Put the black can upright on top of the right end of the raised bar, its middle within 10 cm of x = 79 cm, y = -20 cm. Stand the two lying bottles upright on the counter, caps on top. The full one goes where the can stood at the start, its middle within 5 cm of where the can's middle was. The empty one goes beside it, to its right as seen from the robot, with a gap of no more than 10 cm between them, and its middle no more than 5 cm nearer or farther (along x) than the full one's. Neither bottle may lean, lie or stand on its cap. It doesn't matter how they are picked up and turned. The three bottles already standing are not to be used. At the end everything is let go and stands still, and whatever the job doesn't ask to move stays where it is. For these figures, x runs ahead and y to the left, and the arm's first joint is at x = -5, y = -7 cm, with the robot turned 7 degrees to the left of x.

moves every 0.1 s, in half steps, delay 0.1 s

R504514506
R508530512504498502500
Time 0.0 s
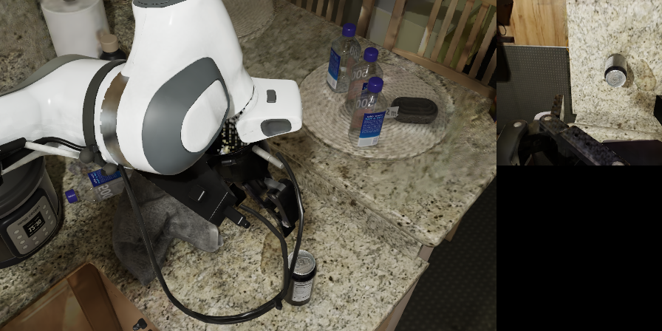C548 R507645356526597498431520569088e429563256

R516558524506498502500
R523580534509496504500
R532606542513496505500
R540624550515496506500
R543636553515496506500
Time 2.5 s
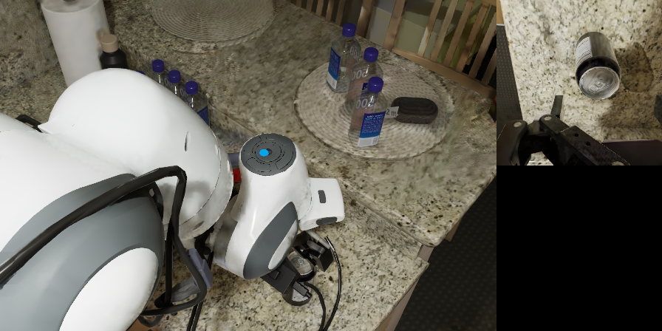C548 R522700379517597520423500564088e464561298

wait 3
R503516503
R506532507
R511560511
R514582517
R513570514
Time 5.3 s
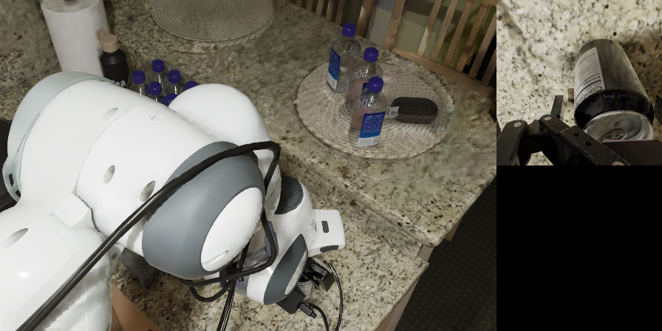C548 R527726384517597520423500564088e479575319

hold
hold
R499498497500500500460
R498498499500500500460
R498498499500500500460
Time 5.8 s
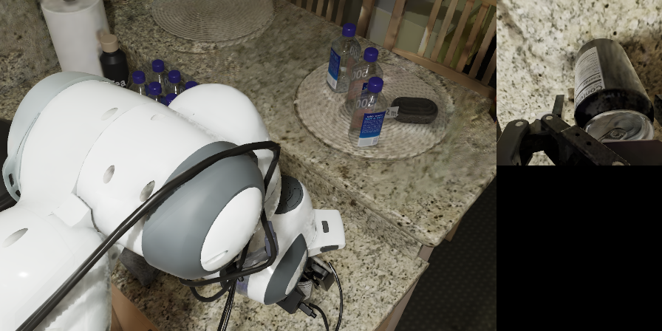C548 R527726384517597520423500564076e479575319

R498498499500500500460
R498498499500500500460
R498498499500500500460
R498498499500500500460
hold
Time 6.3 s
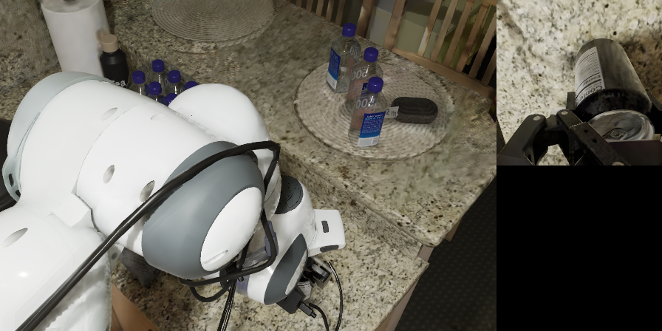C548 R527726384517597520423500564067e478574318

R498480499
R498462499
R499426497
R499390497
R512358503
R527338509
R555348524
R581364539
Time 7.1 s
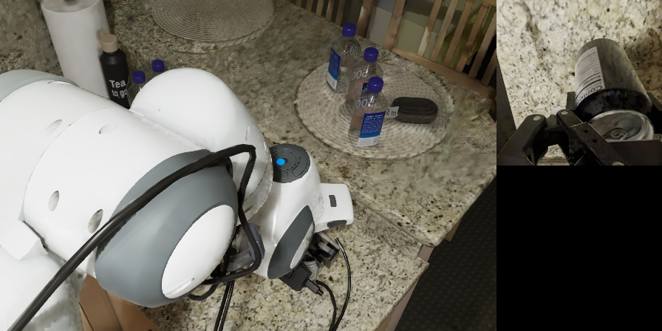C548 R530709387518596520424500565067e474568310

R586398548
R577432548
R562458544
R548474540498496506490
R532486533498496506490
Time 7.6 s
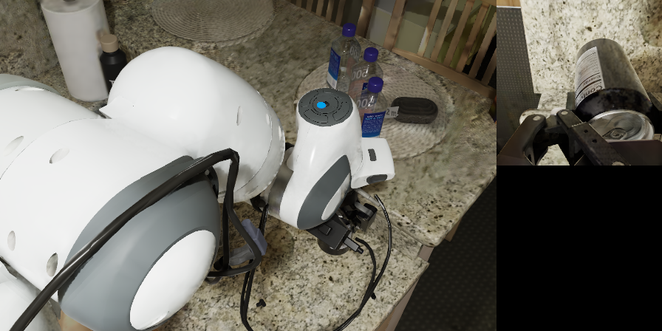C548 R544692393519596520425502566067e472565305

R529488530499496506490
R524486525499496506490
R525484524500496504490
R523482523
R519484521
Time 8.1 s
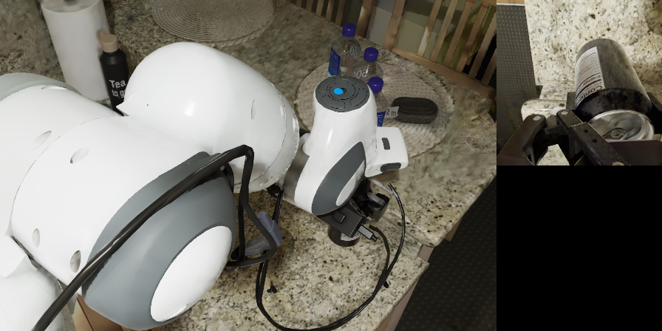C548 R549690397519596520425502566067e474567307

R517484520500496504490
R518486519499496506490
R516486518499496506490
R513488516499496506490
R509490515500496504490
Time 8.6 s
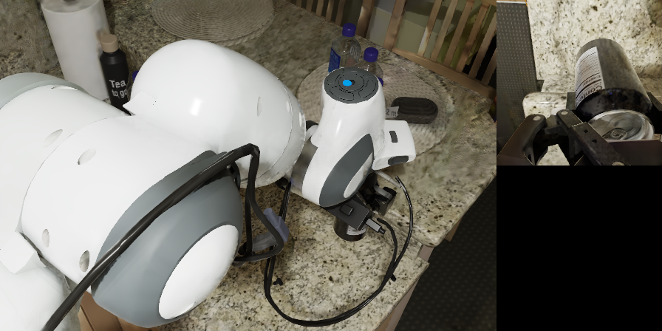C548 R551689398519596519425502566067e475567308

R503492512500496504490
R502494510500496504490
R502494510500496504490
R502492510
R503494508
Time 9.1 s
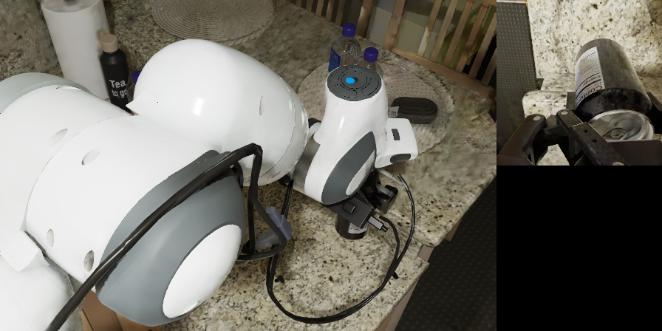C548 R551689399518596519424501565067e476568308

R502496505
hold
hold
hold
hold
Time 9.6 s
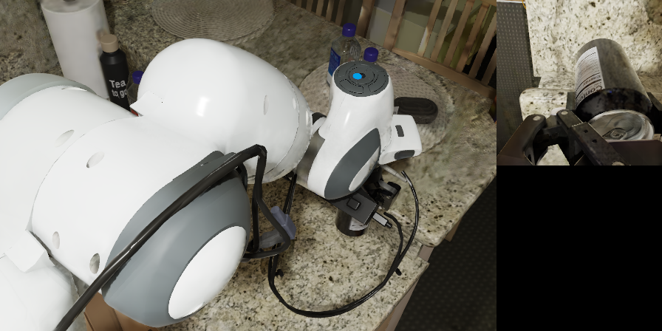C548 R552688400517597520423500564067e477568309

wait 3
R514498508
R530496517
R557496535500504500490
R579498549
R604500566500506500490
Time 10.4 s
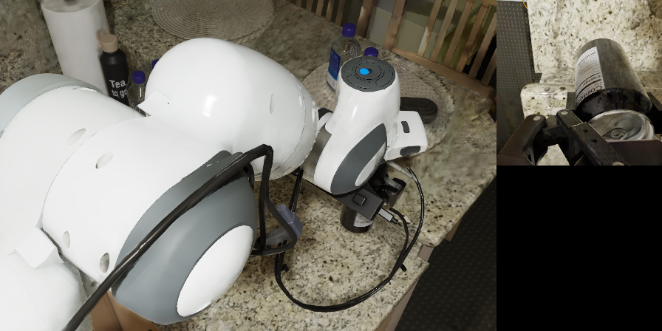C548 R557687403517597520424500565067e480571311

R621504578
R633506587500506500490
R639508592500506500490
R639514592498506499490
R637516591
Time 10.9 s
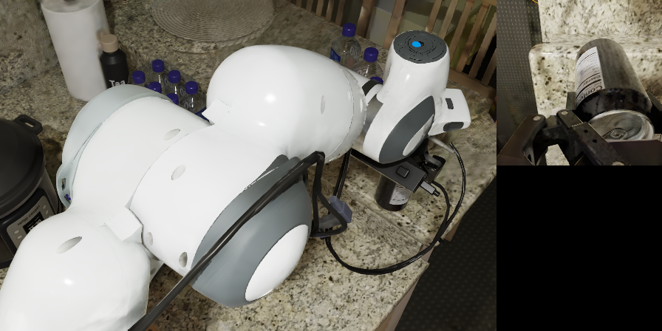C548 R577685415517597519427499568067e491583320

R619528583499504497490
R605540575
R578550557
R556554541
R537548526
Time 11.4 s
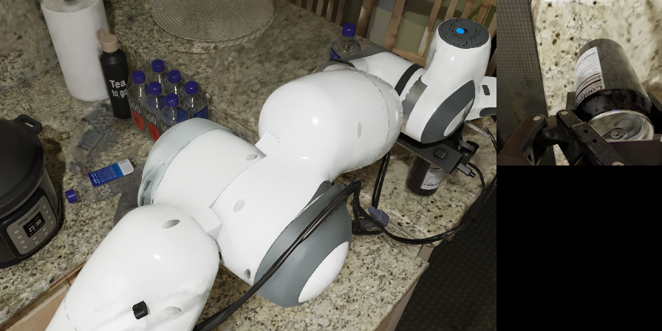C548 R593691426517597519428499569067e501600328

R523538516
R515526511
R510518507
R508510506
R507506503
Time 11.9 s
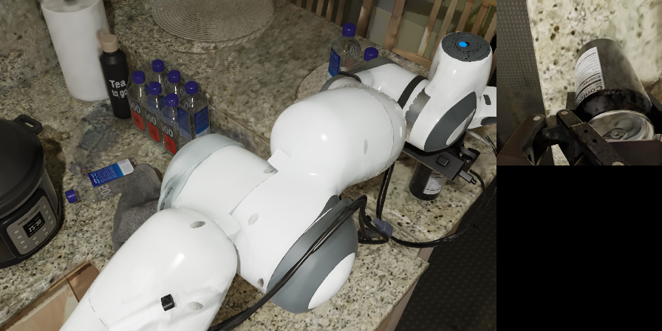C548 R595697428517597519428499570067e503607331

R506504502
R506504502
R506504502
R506504502
R504504502
R504504502
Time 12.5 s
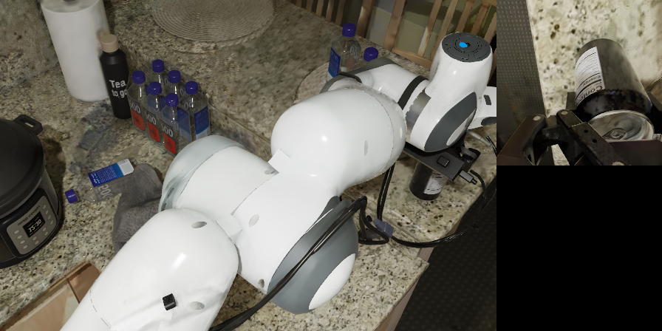C548 R596697428517597519428499569067e503608331

hold
hold
hold
hold
hold
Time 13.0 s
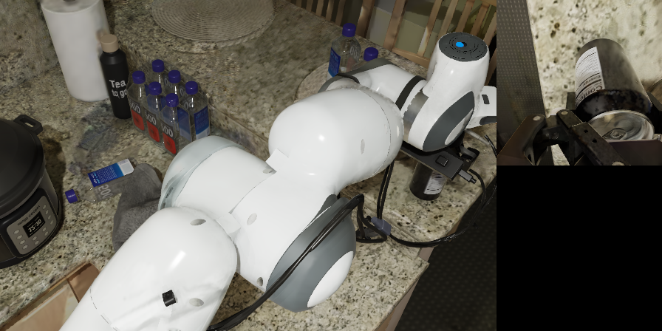C548 R596697428518597518428500569067e503608332

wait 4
R498498499500502500515
R498498499502502501515
R498498499502502501515
R498500499502502501510
R495504496
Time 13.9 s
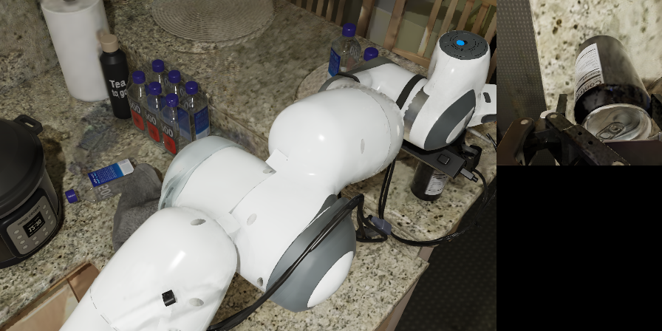C548 R597696429519596519428500569082e503608332

R493506495
R491488492
R488472488
R482436481
R474404474
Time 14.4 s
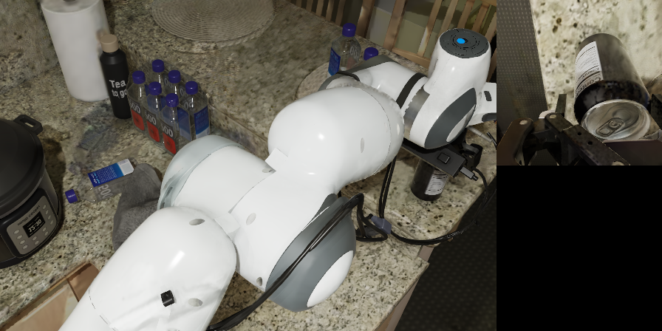C548 R597693429519596519428500570082e502605331

R435396479496506505500
R399402483492514508500
R356444502490520513500
R331484515488526512500
R326520521486528513500
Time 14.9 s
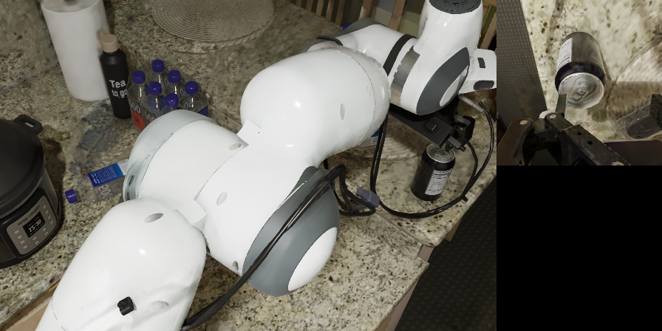C548 R582677431518597518435498576082e495595330

R329542523486530512500
R338548522486532512500
R347546522486532512500
R352540522486534512500
R353536524489534511500
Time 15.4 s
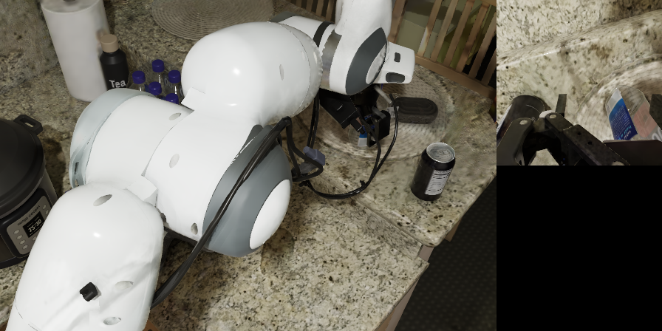C548 R550686441512599509451498587082e483590334

R353534529489532511500
R352536531491532511500
R351538532491532511500
R352542537492532514500
R350548541494532515500
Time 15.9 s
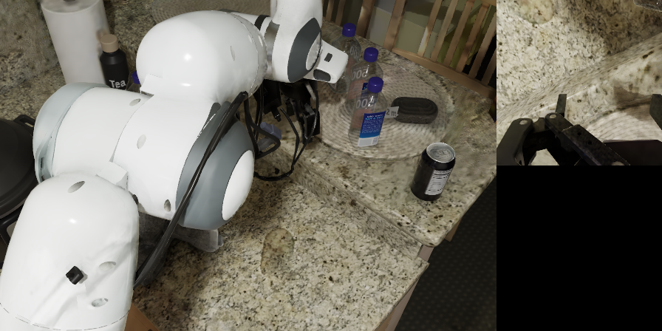C548 R522692448508600503470499595082e474591339

R349550544494532515500
R350552547496530516500
R348552550496530516500
R357548550496526516500
R367546548496524514500
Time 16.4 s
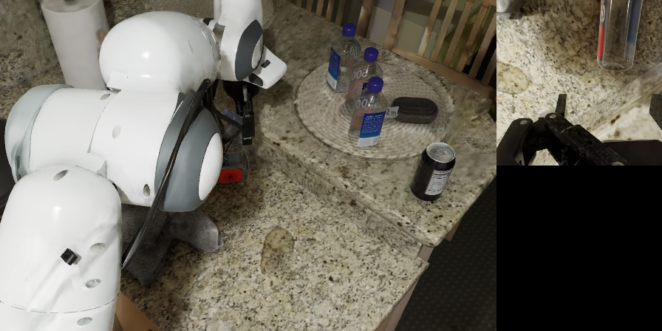C548 R493700456501600501488499599082e467595344

R387542541496518514500
R404536535497516512500
R430528527498512510500
R449522522499510508500
R467514516499506508500
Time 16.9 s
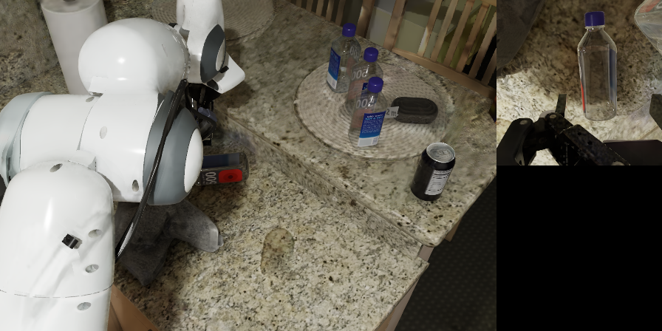C548 R477706461498600500497500600082e462599348

R479508513499504508500
R486506512499502506500
R487506510498502506500
R488506508498502506500
R488506508498500506500
